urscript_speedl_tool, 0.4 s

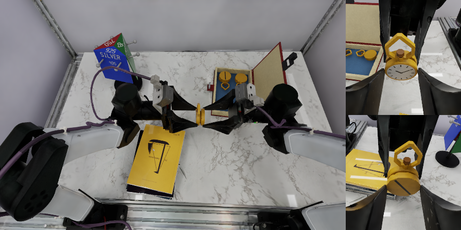R 75 511 276, -100 0 5, 5 -14 99, 50. L 39 508 278, 100 -1 -3, -3 1 -100, 51. Camera 704, -4 87 48, 100 5 0

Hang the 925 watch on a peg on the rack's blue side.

speedl(in_tool([-0.003, -0.011, 0.011, 0.02, 0.00, -0.19]), a=5) # right
rq_move(143) # right
speedl(in_tool([0.000, 0.001, 0.001, 0.00, 0.00, -0.01]), a=5) # left
rq_move(143) # left
